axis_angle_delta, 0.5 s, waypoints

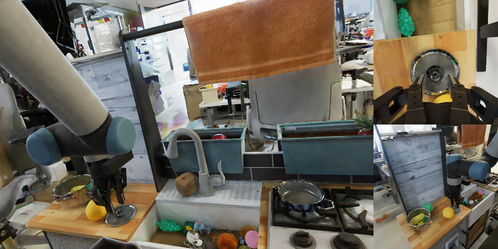R 602 186 47, 0 0 -100, -100 7 0, 36. Camera 179 -294 428, 86 41 -30, 37 -91 -19

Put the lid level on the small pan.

position: 0.3 -0.1 -1.4; rotation: 0.03 0.98 0.19 0.2; gripper: 0.0
